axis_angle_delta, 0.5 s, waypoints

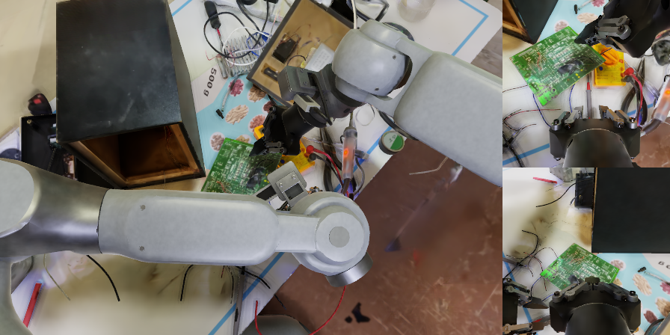R 508 -4 89, -9 54 -84, 99 17 0, 0. L 424 -83 40, 36 -1 -93, 47 -86 19, 32. Camera 252 8 754, 33 -1 -94, -4 -100 0

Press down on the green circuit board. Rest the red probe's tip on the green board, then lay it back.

right position: 0.0 0.7 -1.1; rotation: -0.02 0.88 -0.47 0.3
left position: 0.1 0.1 0.0; rotation: 0.48 0.08 0.87 0.2; gripper: 3.1
